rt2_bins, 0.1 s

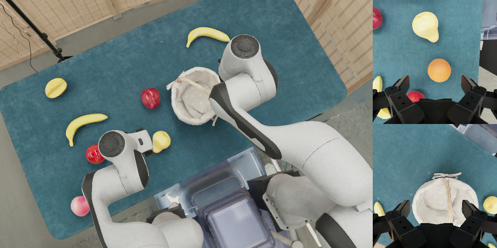R 424 -107 282, 1 1 -100, -63 78 1, 85. L 310 272 195, 2 -1 -100, -100 -9 -2, 85. Camera 150 127 1332, 18 -6 -98, -31 -95 0

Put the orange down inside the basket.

0 122 118 129 128 128 128 0 126 131 118 128 128 129 0
